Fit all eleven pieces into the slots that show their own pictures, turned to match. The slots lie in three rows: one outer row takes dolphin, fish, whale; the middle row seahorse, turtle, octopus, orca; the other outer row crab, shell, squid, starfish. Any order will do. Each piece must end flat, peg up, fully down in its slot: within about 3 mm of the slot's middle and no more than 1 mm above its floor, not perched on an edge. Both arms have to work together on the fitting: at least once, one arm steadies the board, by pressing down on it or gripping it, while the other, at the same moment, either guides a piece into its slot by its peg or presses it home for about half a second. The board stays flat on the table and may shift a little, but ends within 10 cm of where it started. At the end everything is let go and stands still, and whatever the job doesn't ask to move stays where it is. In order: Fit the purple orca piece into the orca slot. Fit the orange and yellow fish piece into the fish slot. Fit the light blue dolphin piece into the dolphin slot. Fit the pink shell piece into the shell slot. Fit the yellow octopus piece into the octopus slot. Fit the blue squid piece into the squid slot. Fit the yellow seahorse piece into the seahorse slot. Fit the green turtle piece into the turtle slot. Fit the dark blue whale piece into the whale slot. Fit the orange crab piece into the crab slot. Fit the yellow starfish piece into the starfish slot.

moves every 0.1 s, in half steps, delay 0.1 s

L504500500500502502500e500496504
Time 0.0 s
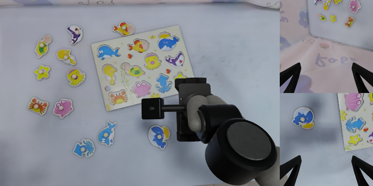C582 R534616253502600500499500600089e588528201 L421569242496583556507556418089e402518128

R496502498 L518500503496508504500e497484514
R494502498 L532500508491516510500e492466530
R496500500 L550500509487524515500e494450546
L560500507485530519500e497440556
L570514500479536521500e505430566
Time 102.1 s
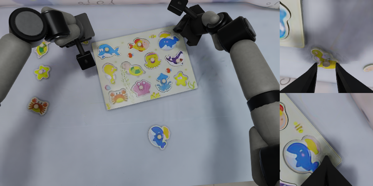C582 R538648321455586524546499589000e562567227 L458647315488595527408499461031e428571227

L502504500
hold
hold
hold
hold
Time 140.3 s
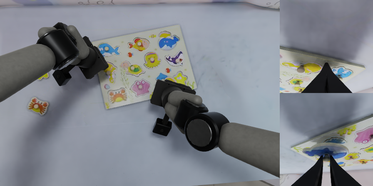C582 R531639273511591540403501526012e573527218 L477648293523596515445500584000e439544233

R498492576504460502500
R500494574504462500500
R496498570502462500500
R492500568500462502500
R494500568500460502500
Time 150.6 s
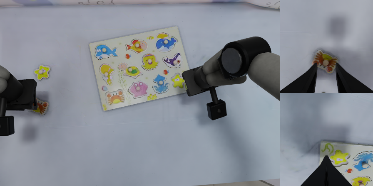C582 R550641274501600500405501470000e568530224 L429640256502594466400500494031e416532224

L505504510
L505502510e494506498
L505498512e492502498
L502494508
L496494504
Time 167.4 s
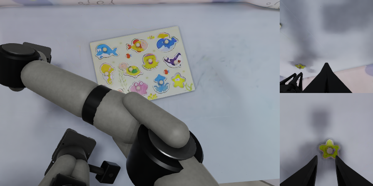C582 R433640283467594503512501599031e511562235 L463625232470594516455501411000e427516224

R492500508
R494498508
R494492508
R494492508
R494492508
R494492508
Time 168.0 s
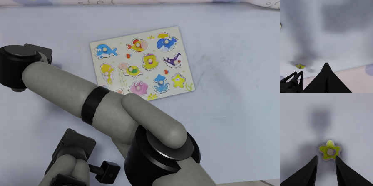C582 R433641283467594503512501599031e511562235 L463625232470594516455501411000e427516224

R496494506
R498496504
R498498502
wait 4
R500506506
R497512510
R498518506
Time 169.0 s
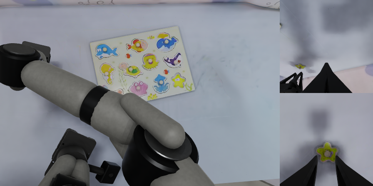C582 R432641285466594505513499599031e510562235 L463625232470594516455501411000e427516224

R494520496
R496518492
R498514492
R498512494
R498512496
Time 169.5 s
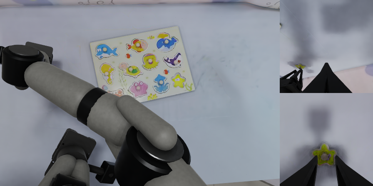C582 R432645286466594505513499599031e507562234 L463625232470594516455501411000e427516224

R496514496
R496514494
R496508492
R498504494
R498502494
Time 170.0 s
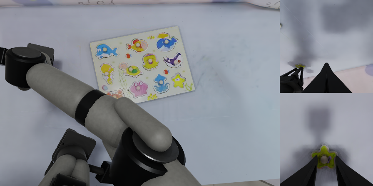C582 R432648286466594505513499599031e506563233 L463625232470594516455501411000e427516224

R498502494
R498502494
R500502496
R500500496
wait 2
R500500498498500500477
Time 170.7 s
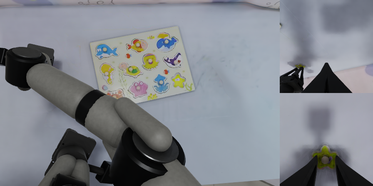C582 R432648285466594505513500599031e506563233 L463625232470594516455501411000e427516224

R500500500498500500477
R502486502500500500488
R504472502
R520458499500494500500
R548458501500490498500
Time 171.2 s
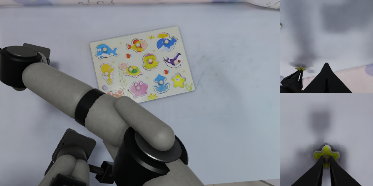C582 R430643284464593503511501599011e509562234 L463625232470594516455501411000e427516224

R578478504500488496500
R592496505500486496500
R590504501500484496500
R584502500500484498500
R580498498500484500500
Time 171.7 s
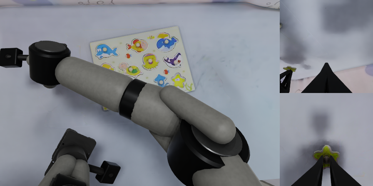C582 R446639283465594499497500600011e527559237 L463625232470594516455501411000e427516224

R580500498500484500500
R584504498498484498500
R584502498498482498500
R582500500500482498500
R582500500502484498500
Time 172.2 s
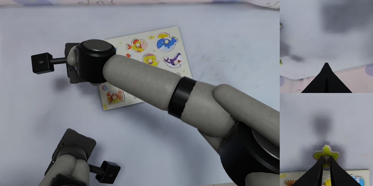C582 R464638282465593492481501598011e543554236 L463625232470594516455501411000e427516224

R586502501502482498500
R584502500502482498500
R584500502502484498500 L501502510
R582500498502482498500 L505506518500502496500
R582500498500482498500 L505506522498504496500
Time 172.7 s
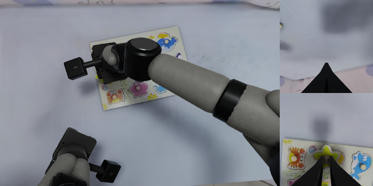C582 R482638281466593488465500594011e556549233 L463625233471594517455501411000e427516224

R584500498500484498500e545490478 L508510530496506496500e508484496
R584502500502484498500e541490478 L514512543496506494500
R584500500502484498500 L519512549496508492500
R552502499500490498500 L511508527496506494500
R556504499500490498500 L514510535496506494500
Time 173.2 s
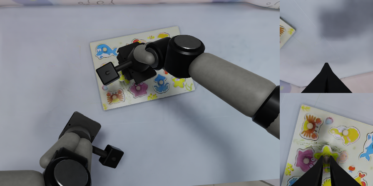C582 R500638280468593484452499588011e565545228 L466628242477596515450502413000e428514224

R566502497500484500500 L524520547493510490500
R578502498500484498500 L525522563493510488500
R592504503500486496500 L527522558491510487500e491526510
R584502498500484498500 L533522558491512487500e491534512
R578502496500484498500 L529524558491510487500
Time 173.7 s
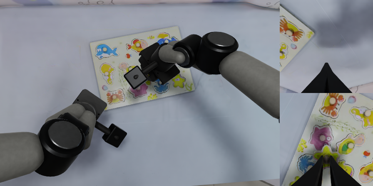C582 R515638279471593479439499579011e570543225 L472633255487599511442502418000e429516225

R582504494500484498500 L523528555489510489500
R582504494500484500500 L527528558489510487500
R578506496500486498500 L531526552491510489500
R550506497500492498500 L519518527494506494500
R532514498500492500500 L515524515494504496500
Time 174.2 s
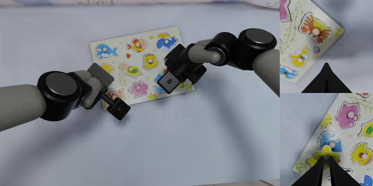C582 R533639278474593475429499570011e573543222 L476639270497600505436501423000e430524228

R526520499500492500500 L513528515494504496500
R530526500500494498500 L513530517496504496500
R516520497500494500500 L511524511
R502516500 L510520503
R500516502 L506518498
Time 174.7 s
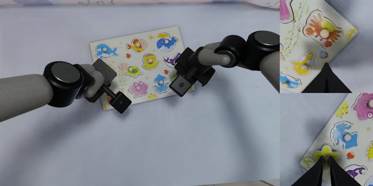C582 R540643277476594474425500566011e573546223 L478645273499600502434501425000e431531230

R498516502 L504516498
R498514502 L504512498
R498506504 L502510494
R496502504 L500508492
R498500504 L500508492
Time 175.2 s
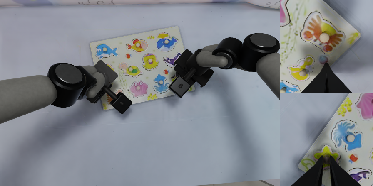C582 R540646277476594474425500566011e572548223 L479647273500600501434501425000e432533230

L500506492
L500506494
L498504494
L500504496
L500504496
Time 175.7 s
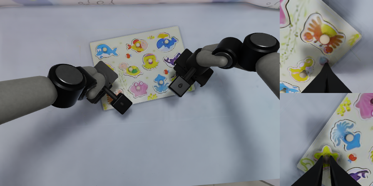C582 R540646277476594474425499566011e572548223 L479648273500600502434501425000e432533230

L500504496
L498504496
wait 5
R500502498496498498500 L502502500
R500506494490494497500 L502506502
R502506496492496498500 L500504502
R502504502 L500504500
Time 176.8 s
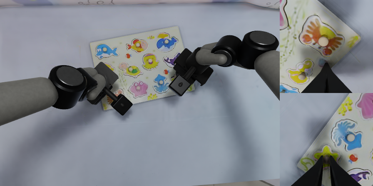C582 R540646277477593471424502565011e571549224 L479648272500600502434501425000e432534231

R502502504 L500504498
R500502504 L500504498
R504502500 L500504498
R508502498 L500504498
R512504497 L500504500
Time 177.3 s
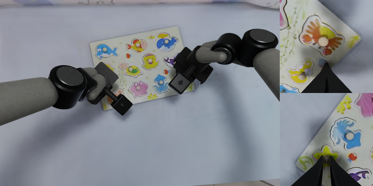C582 R540646278477593471424502565011e570550225 L479648272500600502434501425000e432534231

R510504497 L500504500
R504504498 L500504498
R500506500 L500504498
R500506500 L500504498
L500504498
